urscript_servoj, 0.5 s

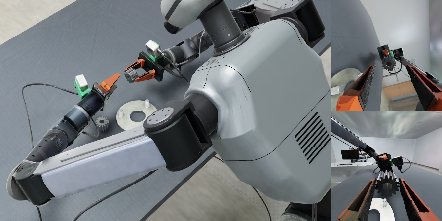R joints 2 140 -84 112 -35 -149, 397 -31 141, 13 98 17, 99 -13 0, 42. L joints -6 141 -85 -101 33 65, 408 31 150, 7 -100 6, -32 3 95, 65. Camera -390 706 1218, 43 -49 -76, -75 -66 0
servoj([0.0308, 2.4518, -1.4598, 1.9584, -0.6126, -2.6058]) # right
rq_move(142) # right
servoj([-0.0990, 2.4615, -1.4833, -1.7625, 0.5725, 1.1267]) # left
rq_move(78) # left

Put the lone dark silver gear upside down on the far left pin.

servoj([0.0296, 2.4680, -1.4704, 1.9872, -0.6339, -2.6337]) # right
rq_move(255) # right
servoj([-0.0944, 2.4615, -1.4816, -1.7625, 0.5725, 1.1293]) # left
rq_move(81) # left
